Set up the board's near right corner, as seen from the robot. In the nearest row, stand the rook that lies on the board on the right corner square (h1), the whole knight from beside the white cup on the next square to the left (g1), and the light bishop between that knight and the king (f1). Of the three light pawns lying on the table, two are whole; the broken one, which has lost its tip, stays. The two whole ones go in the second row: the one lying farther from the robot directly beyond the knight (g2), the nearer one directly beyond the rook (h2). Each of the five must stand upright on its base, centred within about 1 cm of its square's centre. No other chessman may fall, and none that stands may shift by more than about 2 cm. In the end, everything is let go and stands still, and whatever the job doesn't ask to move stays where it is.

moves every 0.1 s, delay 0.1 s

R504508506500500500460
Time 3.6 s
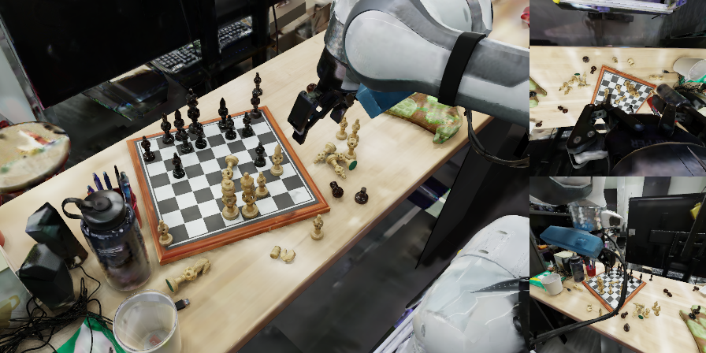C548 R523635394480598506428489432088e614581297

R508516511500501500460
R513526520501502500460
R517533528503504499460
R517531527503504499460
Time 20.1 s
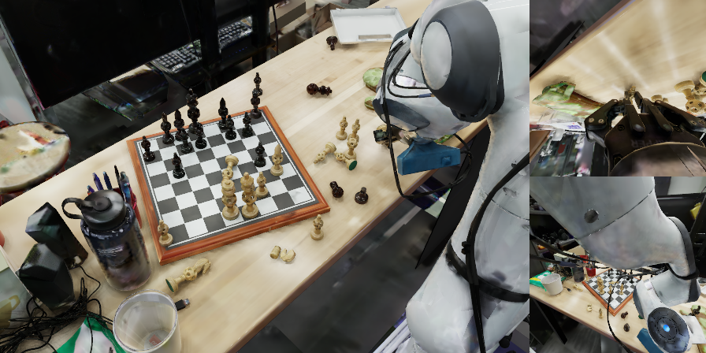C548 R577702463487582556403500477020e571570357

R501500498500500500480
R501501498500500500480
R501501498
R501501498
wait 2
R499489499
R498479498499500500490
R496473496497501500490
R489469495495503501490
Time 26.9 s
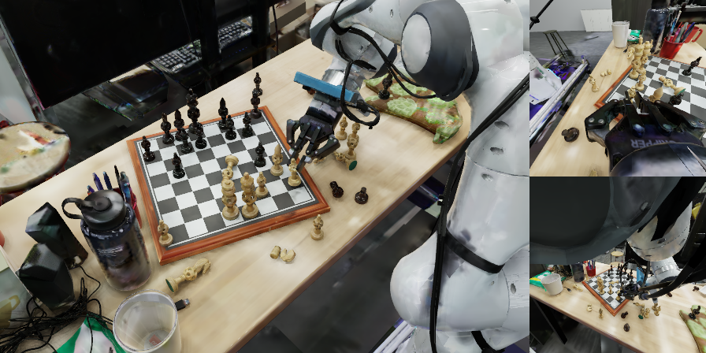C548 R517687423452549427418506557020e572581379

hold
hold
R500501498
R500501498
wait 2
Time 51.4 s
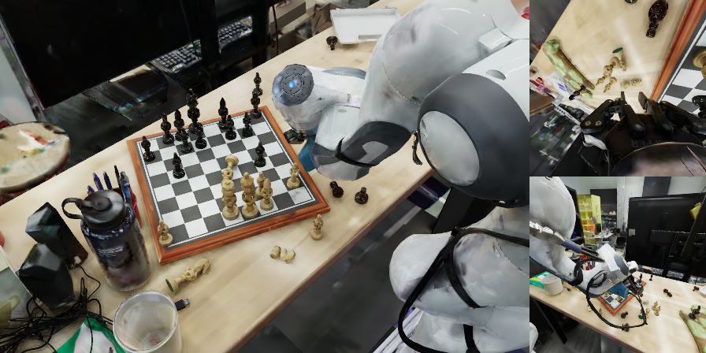C548 R533685450524581554417546469037e563567332

R499501500489479484500
R498502500488478484500
R498502500488478484500
R498502500488478484500
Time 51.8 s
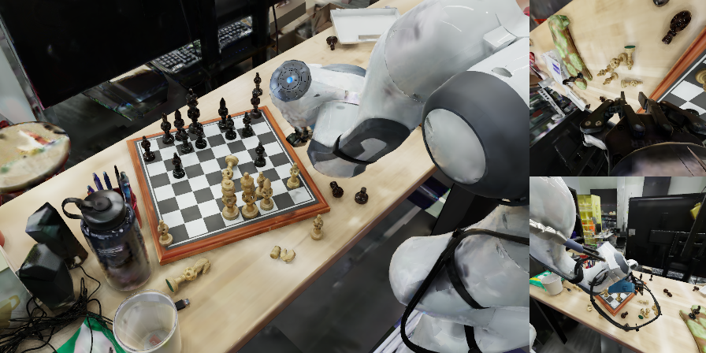C548 R532684450525581554434555448037e564567332

R498503500488479484500
R499504500488479484500
R499506500488479484500
R499507500488479484500
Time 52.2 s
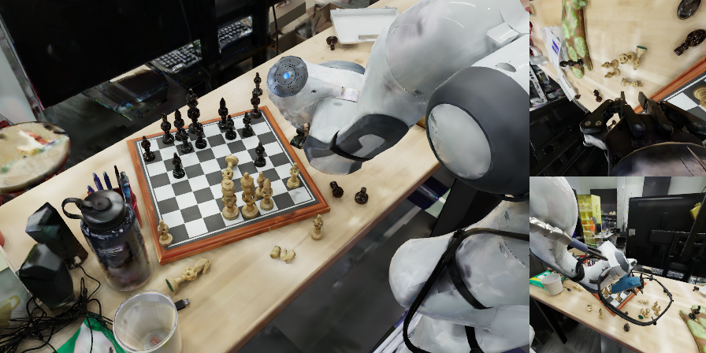C548 R532683451526581553457559432037e564567333

R500508500488478483500
R500508500489478483500
R500508501489478483500
R501508501489478483500
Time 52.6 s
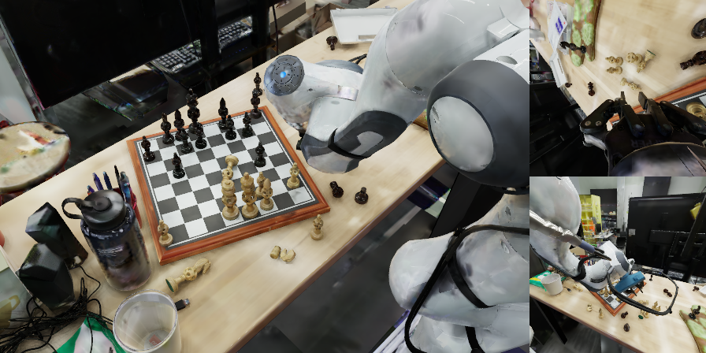C548 R531684451527581552482558420037e565567335

R501508502489478483500
R501508502489478482500
R501508502490478482500
R501508501490478482500
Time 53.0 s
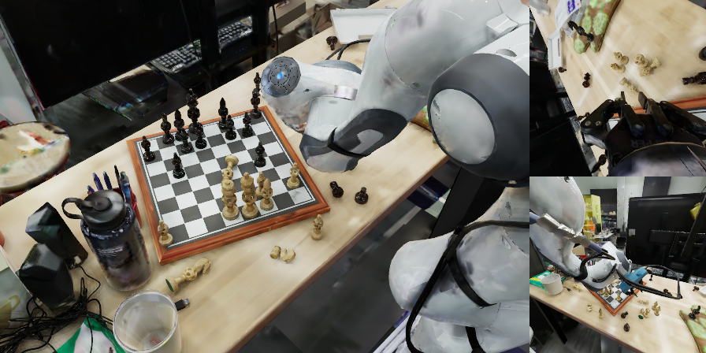C548 R531686451529580552510552415037e565567337

R501508501489478483500
R501507501489478483500
R501507502489478483500
R501507502489478482500
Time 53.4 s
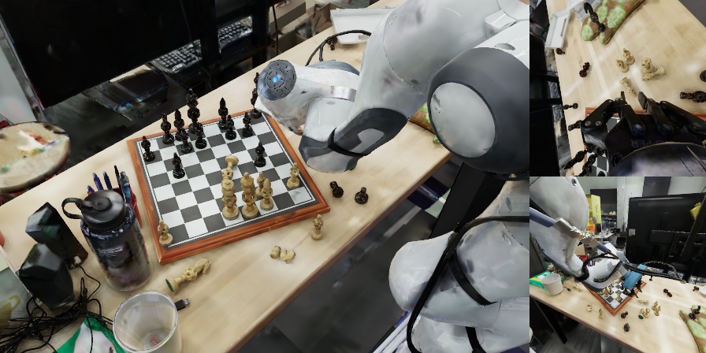C548 R531687451530579553536542417037e566567339

R501508501489478482500
R501508501489479482500
R501508501489479483500
R501508502489479483500
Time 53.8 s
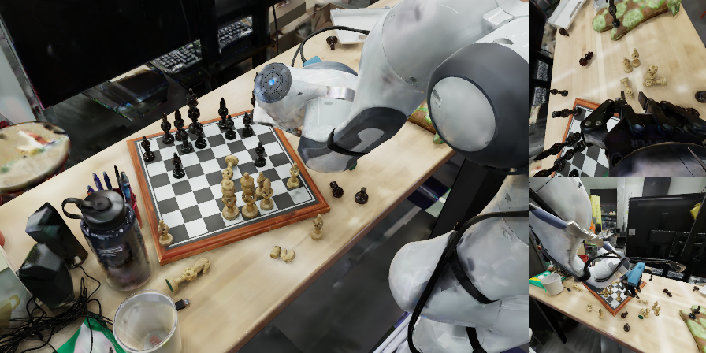C548 R531688451532579553560527424037e566567341

R501508502489478482500
R501510502489478482500
R500511502489479482500
R502519505494485484500
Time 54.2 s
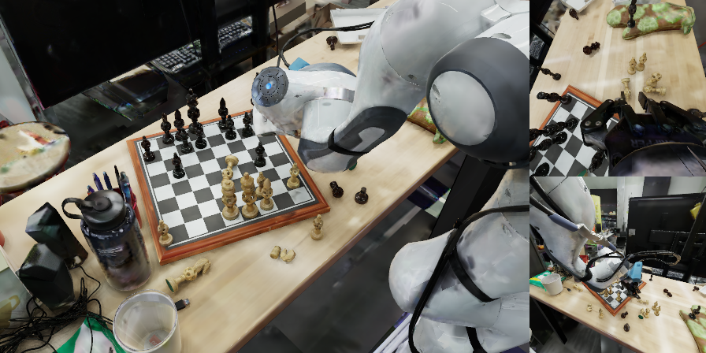C548 R532689452533577554578510438037e566567344

R503524508499491487500
R503528509501495490500
R501528508502498493500
R500524508501500496500
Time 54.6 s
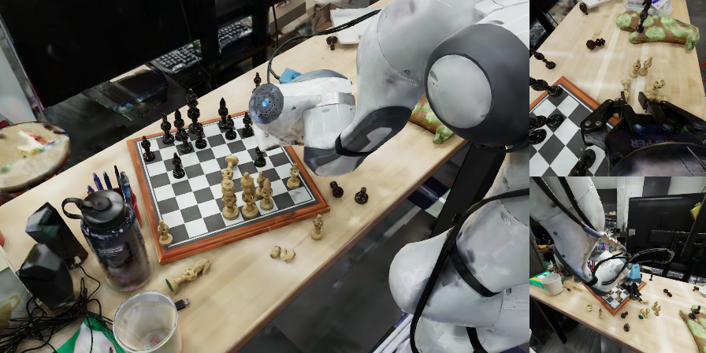C548 R534694454536572559584502446037e567569350

R500519507
R500515507
R502513507
R503513506
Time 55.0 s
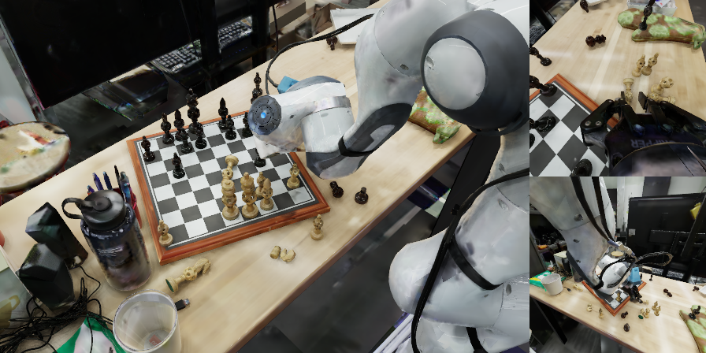C548 R534698456537571560584501446037e568570356

R504514506500502498500
R504513505
R503511503
R502509502
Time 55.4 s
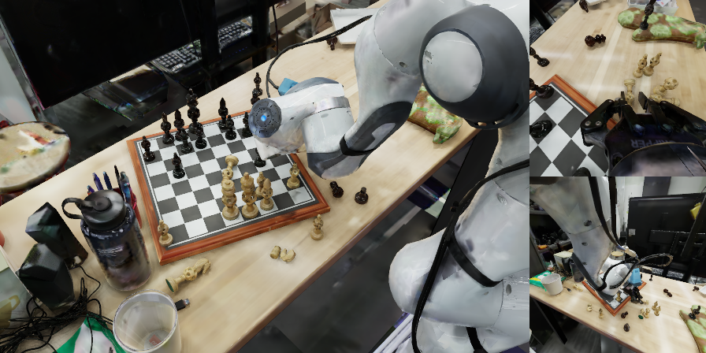C548 R534700457537571560584501446037e568571359

R502507501
R502505501
R502505500
R501505500
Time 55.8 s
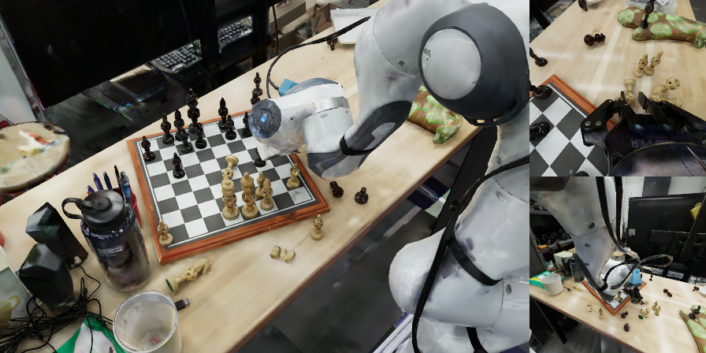C548 R535701458538571559584501445037e568572360

R500504500
R499502500
hold
hold
